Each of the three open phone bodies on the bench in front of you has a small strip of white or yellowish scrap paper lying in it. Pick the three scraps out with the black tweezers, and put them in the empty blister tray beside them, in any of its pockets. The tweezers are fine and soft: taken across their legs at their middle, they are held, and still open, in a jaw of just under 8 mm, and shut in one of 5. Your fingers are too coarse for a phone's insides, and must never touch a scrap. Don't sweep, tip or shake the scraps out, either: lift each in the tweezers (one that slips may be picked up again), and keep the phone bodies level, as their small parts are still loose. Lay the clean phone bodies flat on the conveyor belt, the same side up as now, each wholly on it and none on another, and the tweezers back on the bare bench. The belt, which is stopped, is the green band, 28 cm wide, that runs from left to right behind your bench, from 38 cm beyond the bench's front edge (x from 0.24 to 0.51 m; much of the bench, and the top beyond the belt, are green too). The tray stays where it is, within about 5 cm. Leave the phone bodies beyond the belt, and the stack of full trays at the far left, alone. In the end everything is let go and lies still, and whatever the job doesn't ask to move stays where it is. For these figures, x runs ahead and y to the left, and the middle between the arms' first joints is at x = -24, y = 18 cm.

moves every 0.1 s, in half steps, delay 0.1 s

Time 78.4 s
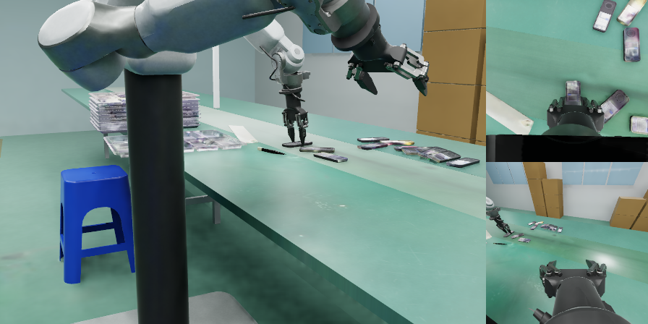C512 R571517455558558558572497431090e443498436 L552575655514599510560499420047e478439650

L500500504502500501525
L500500500500500500519
L500500500500500500505
hold
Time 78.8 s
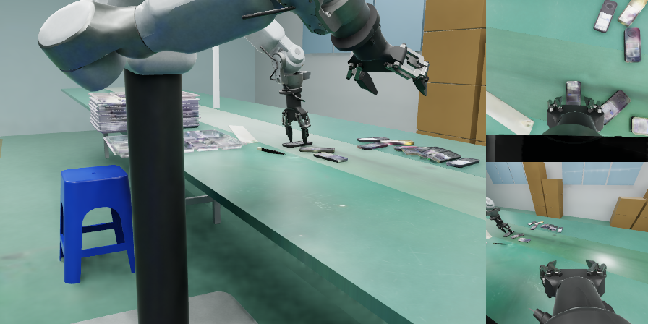C512 R571517455558558558572497431090e443498436 L552575655514598510560500420070e478438650

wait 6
L500466500
L500430500
L506410501
L504412495
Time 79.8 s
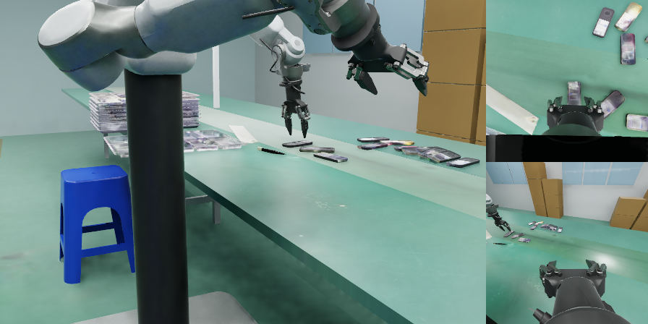C512 R571517455558558558572497431090e443498436 L552564656513598511560501420070e475433652

L503448493
L504482495
L497500497
hold
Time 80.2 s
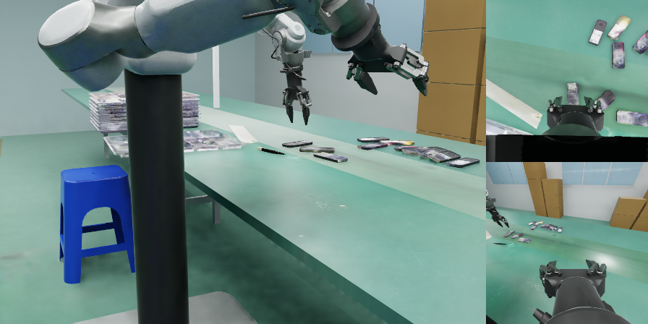C512 R571517455558558558572497431090e443498436 L552557656514598510560500420070e473428653

hold
hold
hold
hold
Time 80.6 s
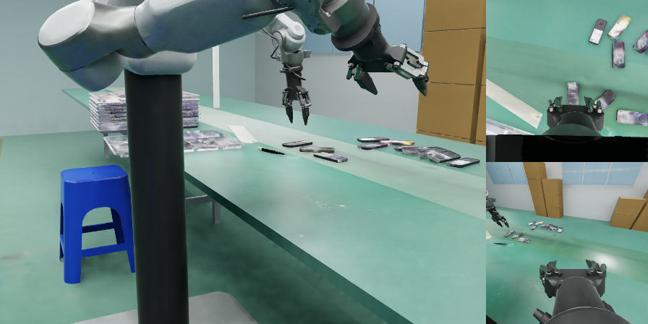C512 R571517455558558558572497431090e443498436 L552557656514598510560500420070e473428653

hold
hold
hold
hold
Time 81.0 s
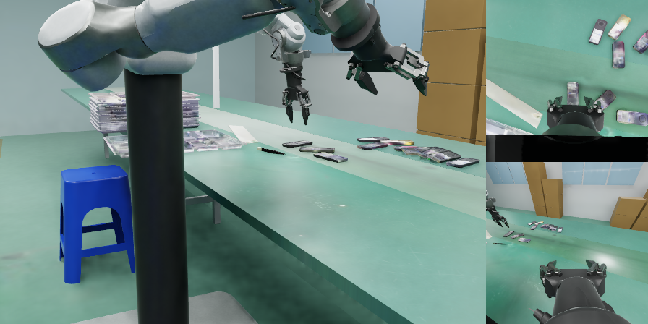C512 R571517455558558558572497431090e443498436 L552557656514598510560500420070e473428653

hold
hold
hold
hold
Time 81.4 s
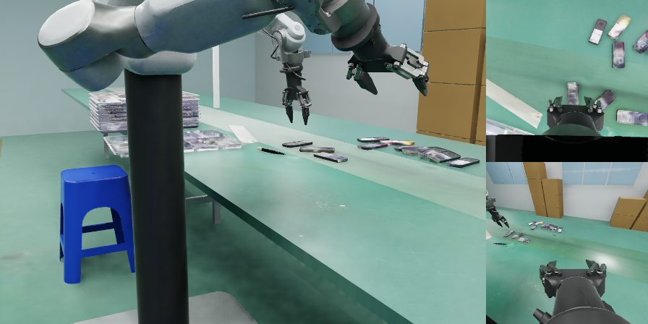C512 R571517455558558558572497431090e443498436 L552557655514598510560500420070e473428653

done
